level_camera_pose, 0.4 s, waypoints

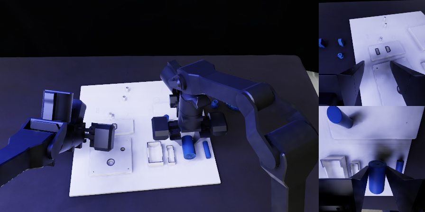R 75 674 447, 0 100 -1, 100 0 9, 30. L -189 633 455, 15 73 67, 98 -5 -17, 49. Camera 713, 0 76 65, 100 0 0
R519668362500600499600500509030 L453658364515573567598495483049

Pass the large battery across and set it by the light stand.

R512657363499600500596500473025 L478654349537552578591496460049
